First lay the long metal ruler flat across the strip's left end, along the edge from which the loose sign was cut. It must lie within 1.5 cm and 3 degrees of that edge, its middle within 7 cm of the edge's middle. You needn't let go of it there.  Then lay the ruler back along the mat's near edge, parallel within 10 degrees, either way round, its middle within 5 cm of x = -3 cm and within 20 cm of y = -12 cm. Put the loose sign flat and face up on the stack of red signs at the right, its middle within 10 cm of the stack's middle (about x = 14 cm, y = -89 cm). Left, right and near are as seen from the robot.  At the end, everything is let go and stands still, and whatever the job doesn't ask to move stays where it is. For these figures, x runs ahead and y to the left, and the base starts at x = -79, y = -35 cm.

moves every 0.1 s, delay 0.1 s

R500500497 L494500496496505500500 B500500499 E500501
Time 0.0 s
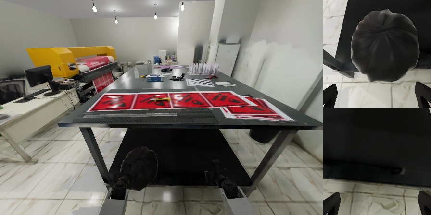C530 R584689363505560580599486504089e579660211 L444690362492562578599514499089e450659211 E500529

R499502493 L492503491492510499500
R499502490 L477502485486517501500
R499503487 L468501481483521502500
R499504484 L466498476478527502500e392464515
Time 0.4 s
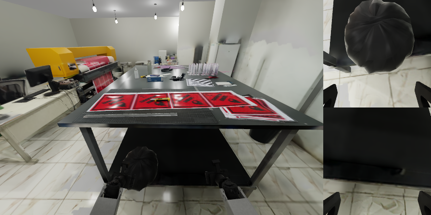C530 R584688362505560580599487504089e579659209 L439691358504572570598512482090e437657212 E500529

R499504482 L462496471474532503500e376447522
R499503480 L456492465469537505500e362428532
R500503479 L447487460464541507500e353407542
R500503477 L438479454460546511500e347387553
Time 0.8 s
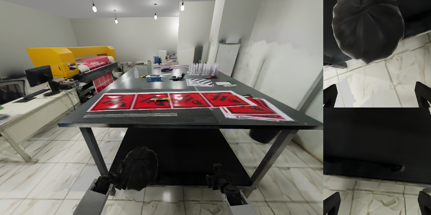C530 R584688356505560580599487504089e580659203 L436690355516580558591510461090e417649217 E500529

R500503476 L430470448455550513500e348369562
R500503475 L419457442451553518500e352353570
R499504475 L406444435447556522500e361343574
R499504475 L390424430444557527500e370334573
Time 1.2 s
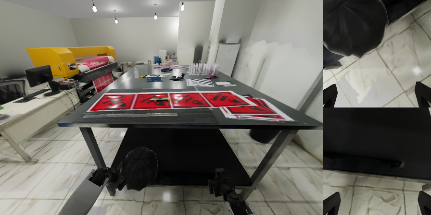C530 R584688347505560580599486504089e580658195 L438687353527588540577505437090e399638226 E500529

R500503475 L374405425442558532500e380329569
R500502475 L357386422444555535500e389326557
R500502476 L341369418444553537500e397326543
R499503484 L342379418447546535500e408338532
